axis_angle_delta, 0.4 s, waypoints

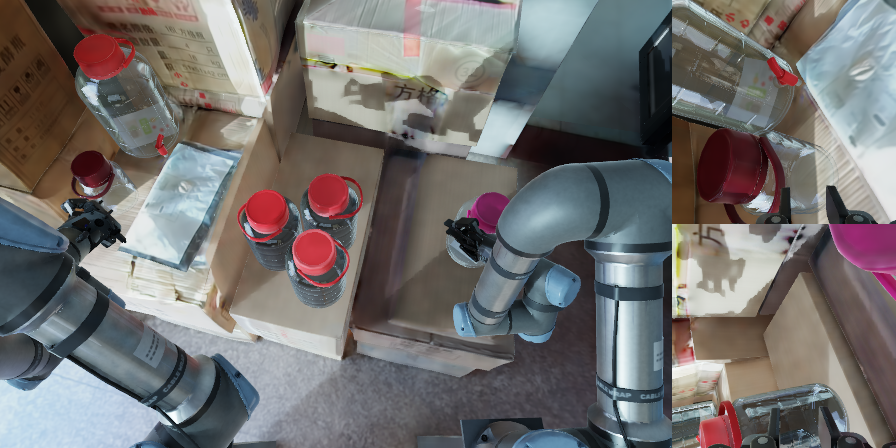R 529 -282 818, 69 55 -47, -37 -29 -88, 29. L 565 570 908, 79 8 -61, -49 -53 -70, 28. Camera 60 6 1832, 43 0 -90, -3 -100 -2

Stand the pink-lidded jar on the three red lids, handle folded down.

right position: -6.3 -9.8 -1.6; rotation: 0.48 0.03 -0.88 25.9; gripper: 2.9
left position: 0.1 0.0 0.0; rotation: 0.36 -0.45 -0.81 0.3; gripper: 2.8
